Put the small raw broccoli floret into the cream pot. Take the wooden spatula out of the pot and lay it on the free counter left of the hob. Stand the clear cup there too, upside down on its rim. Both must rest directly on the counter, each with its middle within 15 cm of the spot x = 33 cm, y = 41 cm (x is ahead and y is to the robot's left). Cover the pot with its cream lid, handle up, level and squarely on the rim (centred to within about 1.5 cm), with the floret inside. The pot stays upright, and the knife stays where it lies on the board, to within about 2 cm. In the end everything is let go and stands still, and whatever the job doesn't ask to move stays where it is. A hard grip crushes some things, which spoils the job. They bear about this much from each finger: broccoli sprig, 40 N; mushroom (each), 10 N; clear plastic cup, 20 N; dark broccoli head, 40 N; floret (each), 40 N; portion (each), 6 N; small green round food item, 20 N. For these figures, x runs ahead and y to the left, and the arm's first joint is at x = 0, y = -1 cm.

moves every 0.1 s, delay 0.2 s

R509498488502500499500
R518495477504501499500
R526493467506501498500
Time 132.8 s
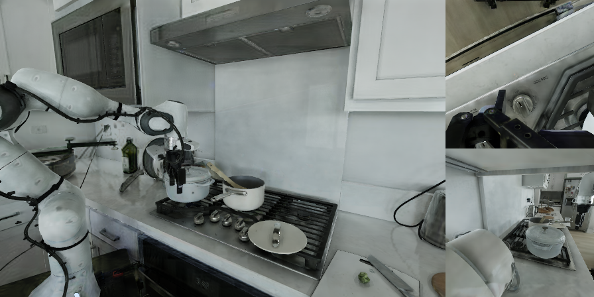C510 R453579453495600502449496586087e355498388

R532491460506500497500
R533490458506500496500
R532490460506500495500
R533491461506500495500
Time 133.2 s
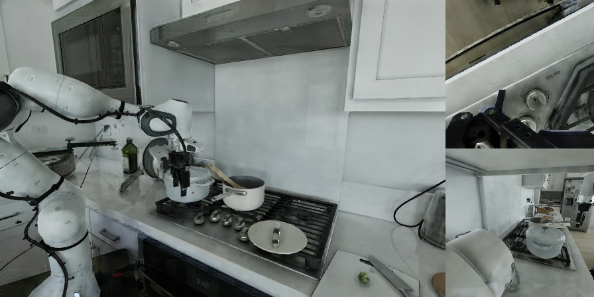C510 R461578443495600508451491587087e355498387

R533492461505500495500
R534493461505501495500
R536494462504501494500
R538496462503502494500
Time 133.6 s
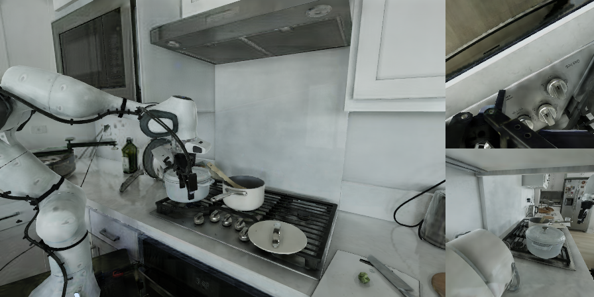C510 R469576432499599515452486587087e356498386

R538497462502502494500
R539499462502503494500
R540500462501504493500
R540500463501504493500
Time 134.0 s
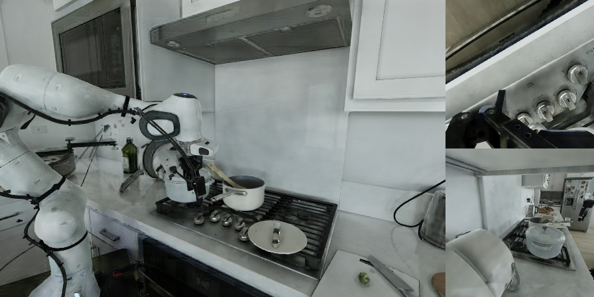C510 R479575421505598519454485588087e358498386

R541501464501505493500
R542502464501506493500
R542503465501506493500
R542504466500507492500
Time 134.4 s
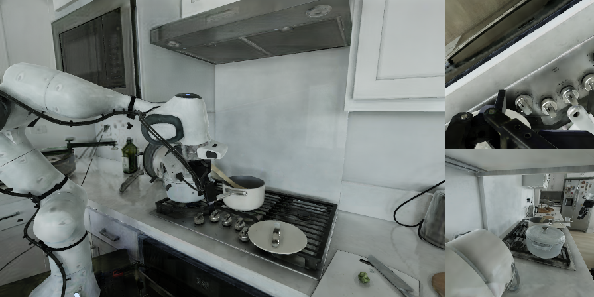C510 R490575411512597521459486590087e362496387

R543505468501508492500
R543505469501508491500
R543506469501508491500
R544506469500509491500
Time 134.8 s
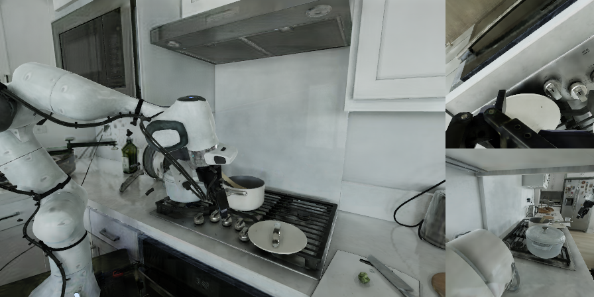C510 R501576401522596519466489593087e368495388

R543507469500509491500
R544507469500509491500
R545508469500509491500
R544507468499509491500
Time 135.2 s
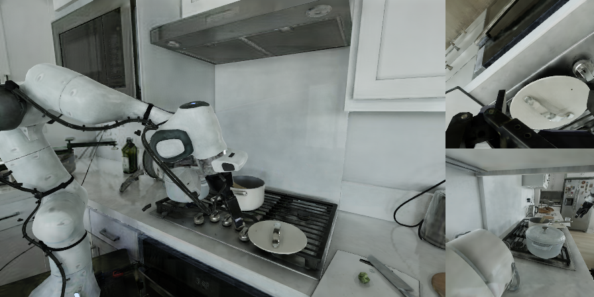C510 R513579392532593517475491596087e375494390

R545508468499509491500
R545508468498509491500
R545508469498509492500
R545508469498509492500
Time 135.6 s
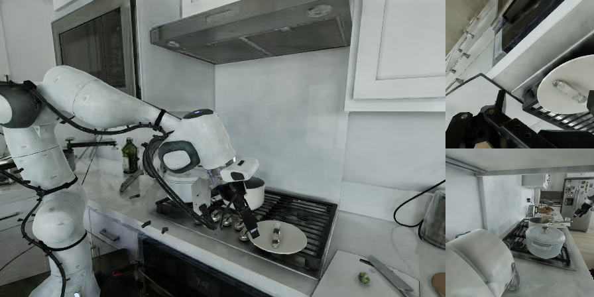C510 R524581383541590513484493599087e383494393

R546508469498509492500
R546508469498509491500
R547508468497509491500
R547508468497509492500
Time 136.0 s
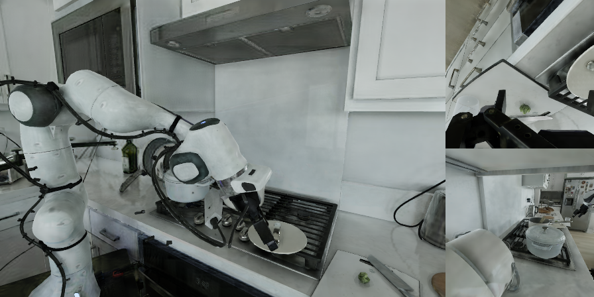C510 R536584375549587507494495600087e394495397

R546508468496509492500
R547508467496509492500
R547509465496509492500
R546509465496509492500
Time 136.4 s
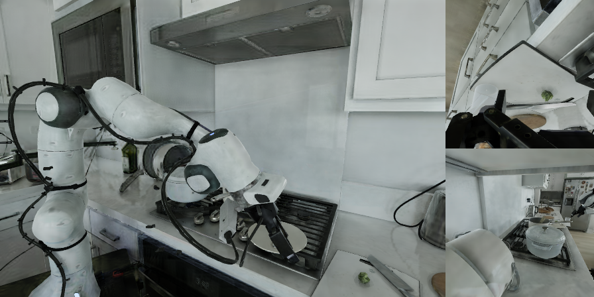C510 R547586367556583501504496600087e406499401

R547509465496509492500
R547509466496509492500
R547509467496509492500
R547509467496509492500
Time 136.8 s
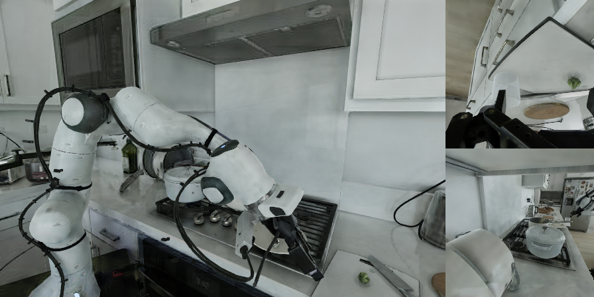C510 R558589357562579493514498599087e418504404

R545508469496508492500
R541507472497507493500
R536505476498506493500
R527502483498504495500
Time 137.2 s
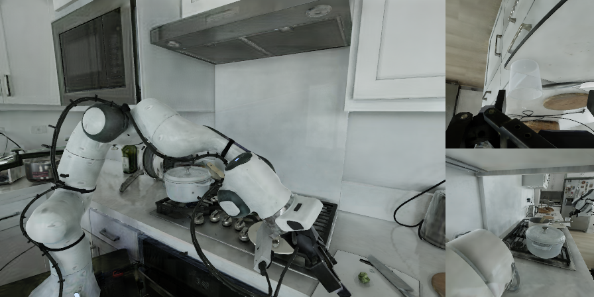C510 R569592349565574485522500597087e428511405

R523500486499504495500
R520499488499504496500
R518498489500504495500
R516499490500504496500
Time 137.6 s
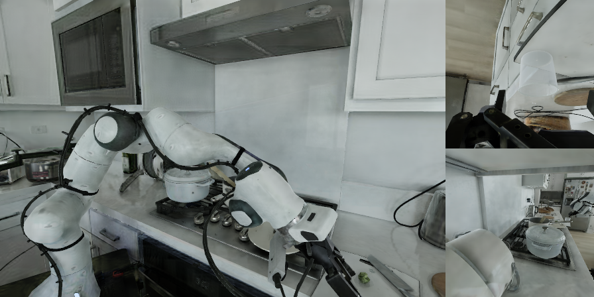C510 R575594345567572481526501597087e435517405

R515499490500503496500
R514499491500503496500
R513499491500503496500
R513499492500503496500
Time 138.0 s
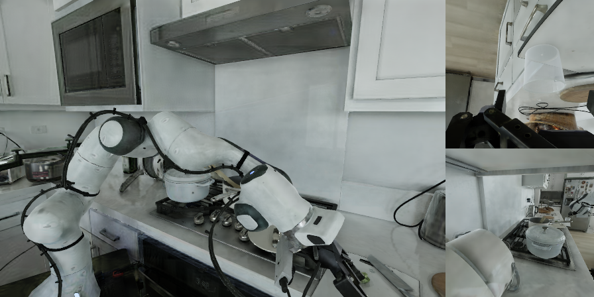C510 R579594342568571479528501596087e437520404

R510499494500503497500
R508498496500502497500
R506498497
R504497497
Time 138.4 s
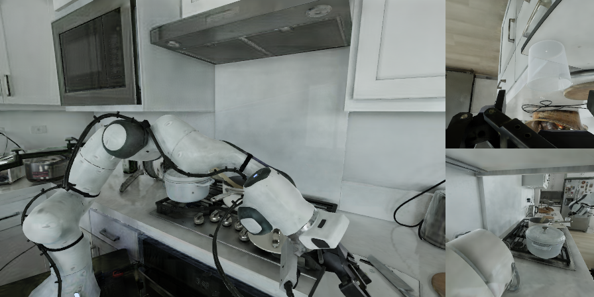C510 R581595341568570478530501595087e439522404

R504497497
R503497498
R503498498
R502499499
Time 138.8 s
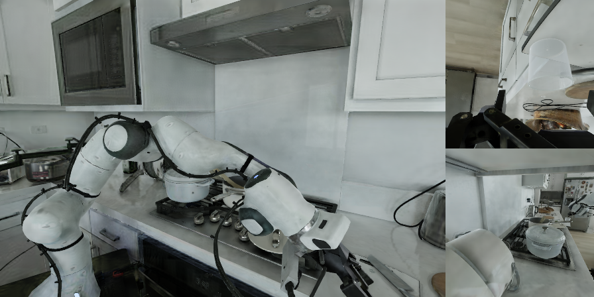C510 R581595340569569477531501595087e440522404

hold
hold
hold
hold
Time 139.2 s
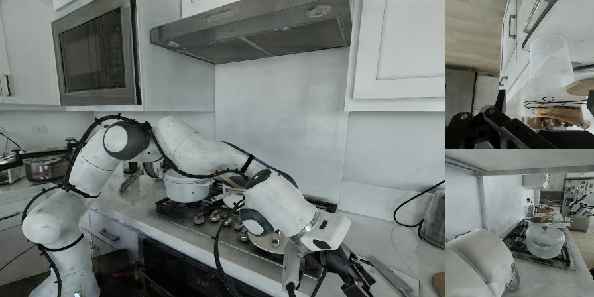C510 R582594340570568477531500595087e440523404

R509510505
R519521509
R524527511
R526527505
R524524499
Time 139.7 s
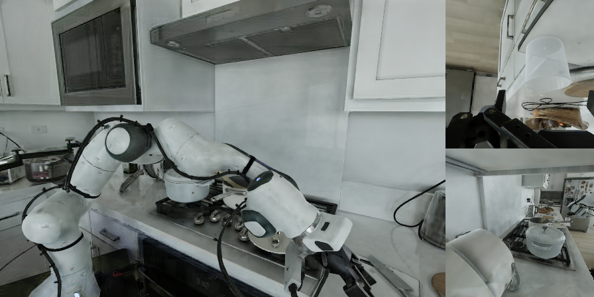C510 R585598343570568478530500595087e442526404

R523518494
R520514492
R517509494
R515508496
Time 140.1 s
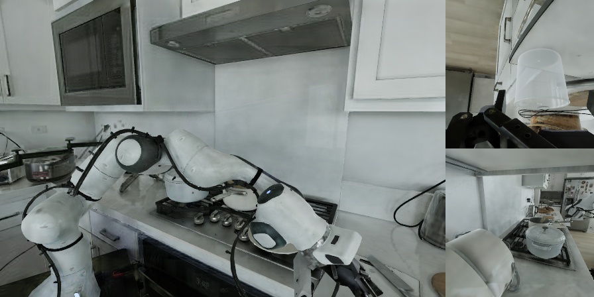C510 R590605342569568477530501595087e447533403

R513507498
R511507499
R509506500
R508506501
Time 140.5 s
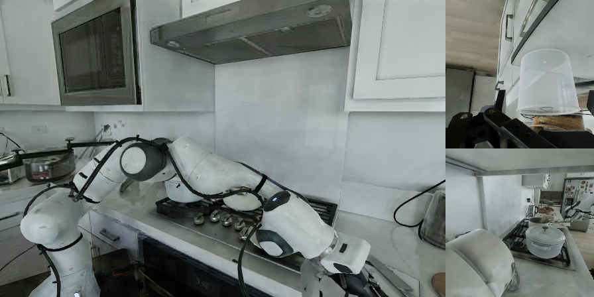C510 R594608341570567476531501595087e450538402

R508506501
R506505502
R505504502
R504504502502499502500
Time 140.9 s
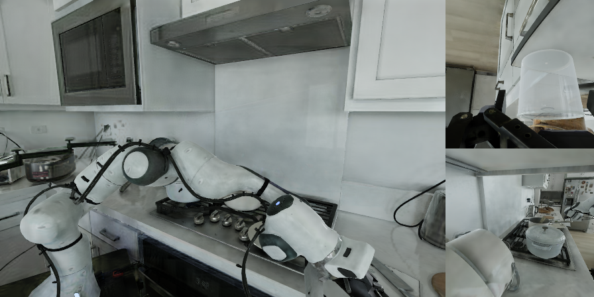C510 R596609340570567476531501595087e451541401

R503503502502499502500
R502502503502499503500
R501502503502499503500
R501501503502499502500
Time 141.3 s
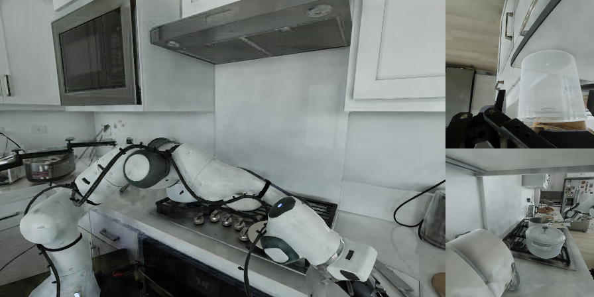C510 R597610340571567476531501595087e452542401

R500501503
R500501502
hold
hold
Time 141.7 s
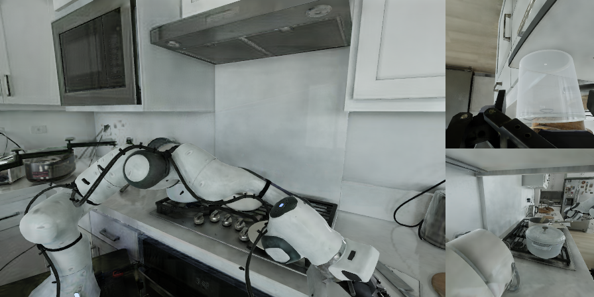C510 R597610340570568478531500595087e452542401

hold
hold
hold
R499500500500501501479
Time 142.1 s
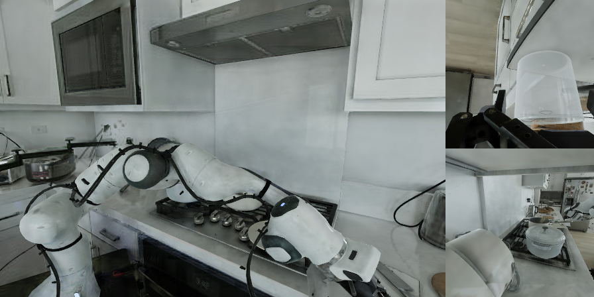C510 R597610341570568478530500595087e452542401

R499500500500501500479
R499500500499500500482
R500500500499500500491
hold
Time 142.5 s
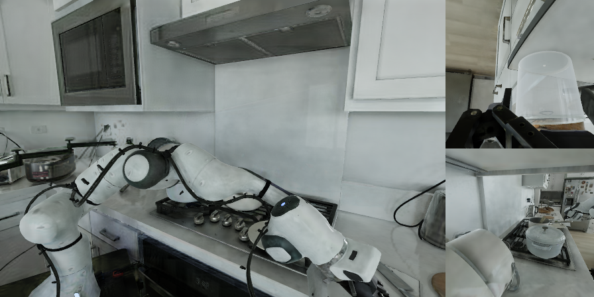C510 R597610340569569478531500595066e452542401

hold
hold
hold
hold
hold
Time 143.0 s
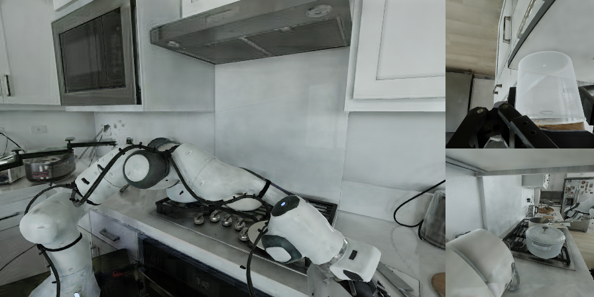C510 R597610340569569478531500595066e452542401

hold
R496489501
R492477502
R489467504
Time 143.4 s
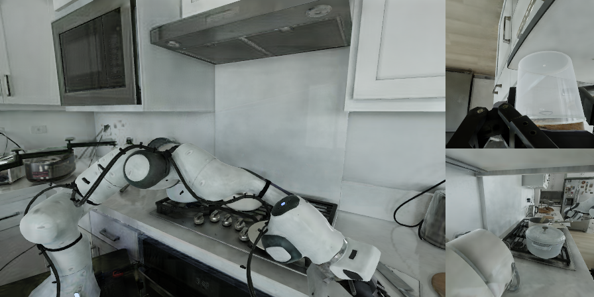C510 R597610340569568477531501595066e452542401

R485460506
R484470506
R484483506503500502500
R485495505503500503500
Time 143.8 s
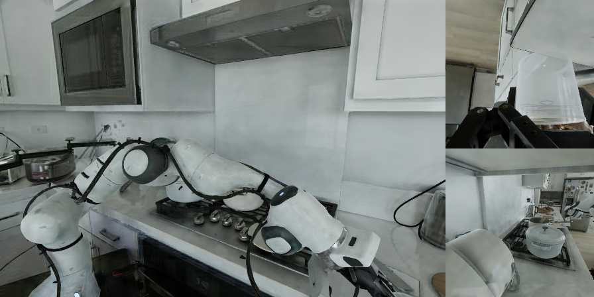C510 R597600340571566475531502595066e450539402

R487501505503500503500
R489502505503500502500
R491500504
R494498504
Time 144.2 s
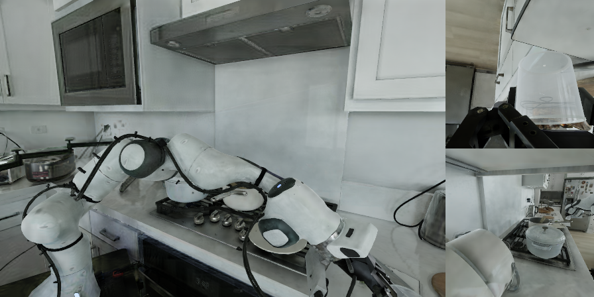C510 R595599341570567476531502595066e449535403

R497498503
R499499503
hold
hold
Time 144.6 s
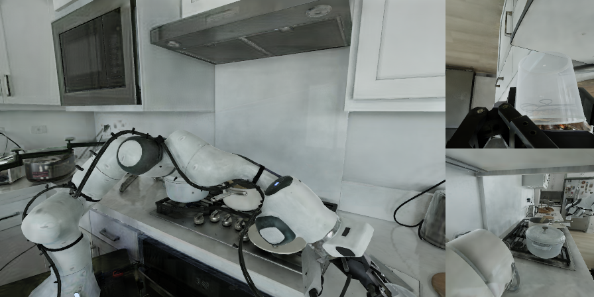C510 R593599342569569477531500595066e447533403

R502500498
R502500497
R502499497
R502499497
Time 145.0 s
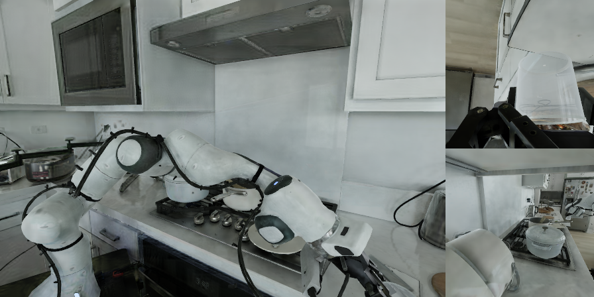C510 R593599342569569478531499595066e447533403

R502499497
R502499498
R503499499
R503499499
R503499500
R503499499
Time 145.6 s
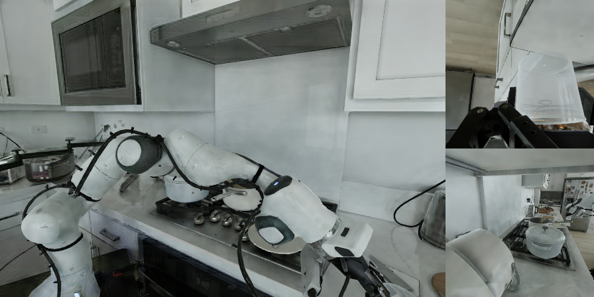C510 R593599342569569478531500595066e447533403

R503499499
R502500499
R502501499
R501502499
R501502499
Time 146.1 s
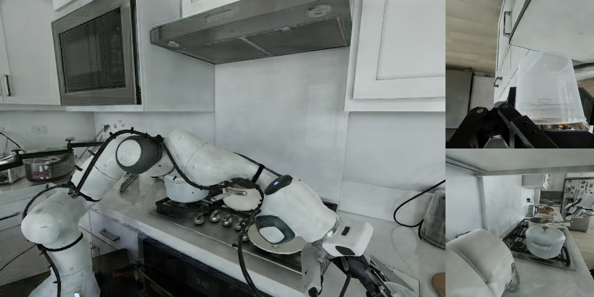C510 R593598342569569478531500595066e447532403

R487501505500499504500
R474500512501497507500
R461500518503495510500
R448499524505494513500
R439497527506494514500
R434497528506494515500
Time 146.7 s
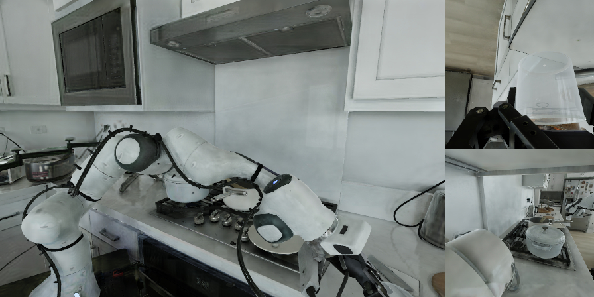C510 R589599344567572480527502596066e444529404

R431498530506494515500
R430500530507494515500
R430501530507494515500
R430502529508495515500
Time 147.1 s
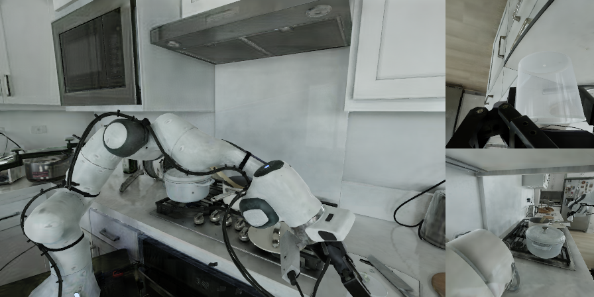C510 R577597350559580485521503598066e436519406

R431501529508495515500
R432501528508496514500
R433500529508496514500
R433500529508497514500
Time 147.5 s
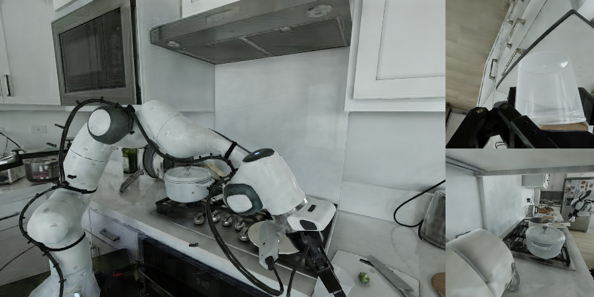C510 R562597356548587492514502599066e427510406

R434500529508497513500
R434500529508497513500
R434500529508497513500
R435500529508497513500
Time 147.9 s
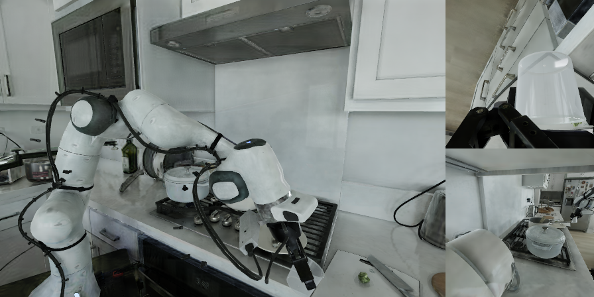C510 R548597362538593497508500600066e417504405

R435500529507498513500
R436500529507499512500
R437501530507499512500
R438501531507499511500
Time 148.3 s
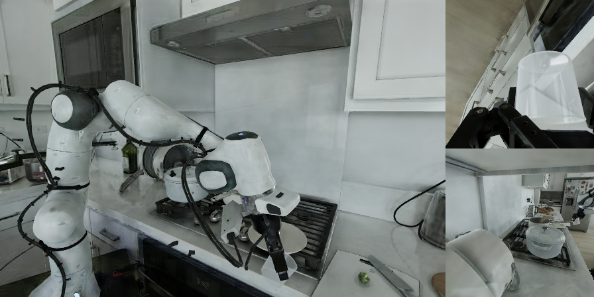C510 R534596369527596501503498600066e408499402

R438501531507500511500
R439501531506500511500
R439502532506500511500
R439502533506501511500
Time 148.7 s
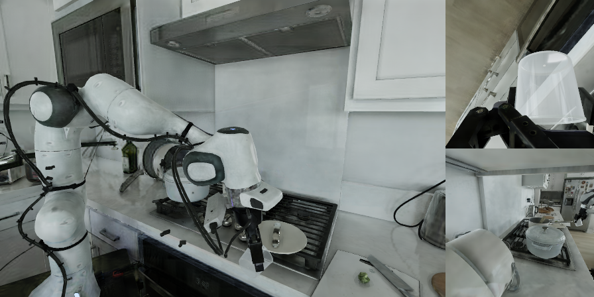C510 R521596375516599504500496600066e398496399

R440502533505501510500
R441502533505502510500
R441502534504502510500
R441503533504503509500
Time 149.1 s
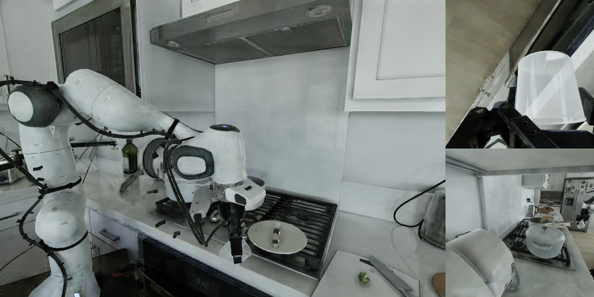C510 R507596383507600507499493600066e389495395

R442503533503503509500
R442504532503504509500
R442504531502504509500
R442504531501505508500
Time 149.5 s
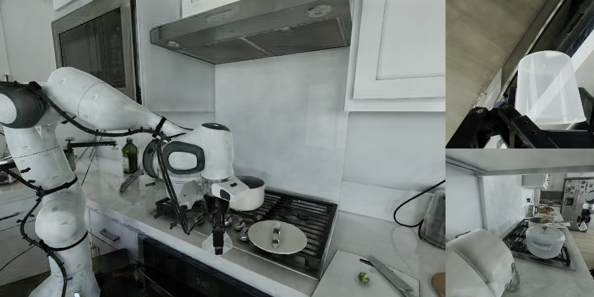C510 R495597392499600508499492600066e380494392

R443505530501505508500
R443505530501505508500
R443505529500506507500
R444505529500506507500
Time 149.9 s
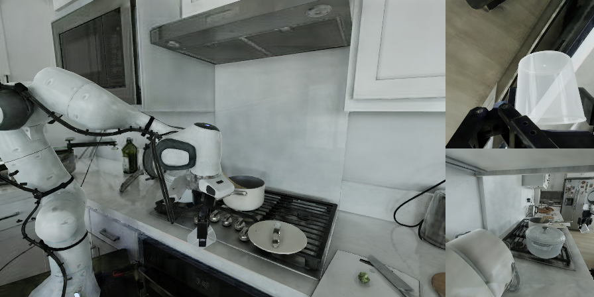C510 R483597401493599508501492600066e372495389

R444506529499506507500
R445506529499507507500
R445507529498508506500
R446507529498508506500
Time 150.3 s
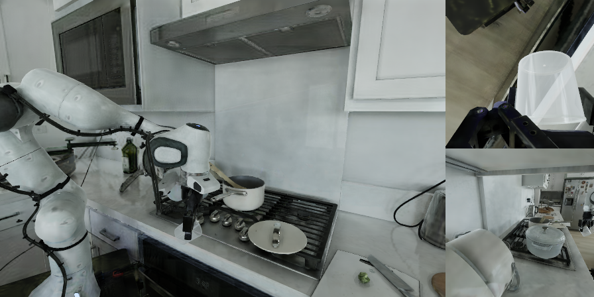C510 R471598411488599507504494600066e365496387

R446507530498508506500
R446507530499508506500
R447507532499509506500
R446506534500509506500
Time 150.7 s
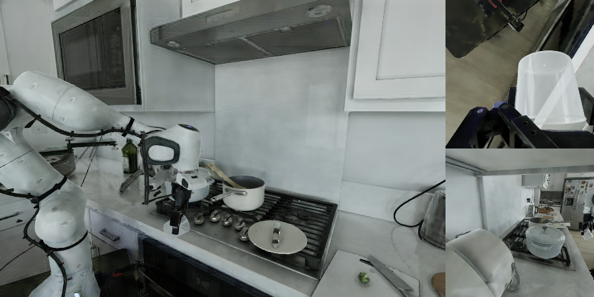C510 R460599419484599503508498600066e359497386

R446506536500509507500
R446506536500509507500
R447506536500509507500
R447506536500509507500
